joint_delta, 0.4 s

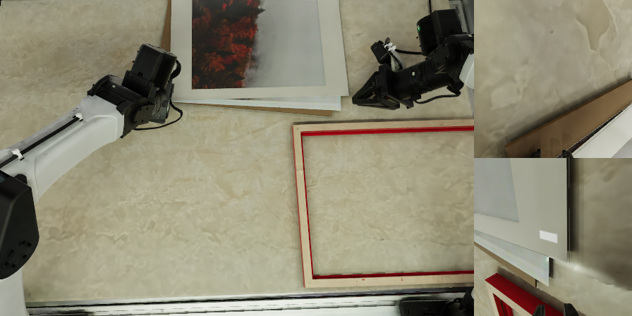R joints 4 131 99 -52 -38 9, 445 -266 41, 3 62 -78, -4 -78 -62, 15. L joints -30 131 95 -25 -15 -101, 490 166 22, 53 -1 -85, 82 -26 52, 15. Camera 141 9 758, 25 -1 -97, -4 -100 0

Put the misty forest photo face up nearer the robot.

R502504505490494502499 L500500500500500500501
